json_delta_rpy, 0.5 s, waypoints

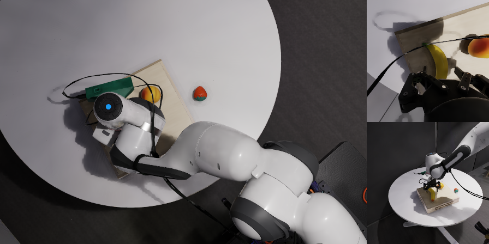R 692 174 72, 1 0 -100, -46 -89 0, 84. Camera 458 139 1480, 8 -7 -99, -65 -76 0

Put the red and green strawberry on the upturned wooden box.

{"arm": {"position": {"x": -5.6, "y": -10.9, "z": 44.9}, "rotation": {"roll": 0.1, "pitch": 0.4, "yaw": -0.1}}}
